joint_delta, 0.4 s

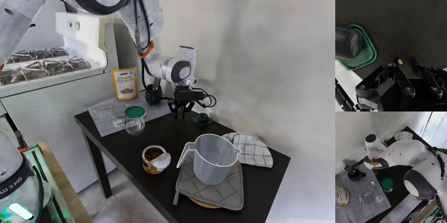R joints -6 44 7 -99 -8 142 -47, 661 9 18, -2 2 -100, -79 61 3, 35. Camera 104 -442 507, 60 58 -54, 71 -70 3

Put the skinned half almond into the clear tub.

R510510489508493510517499
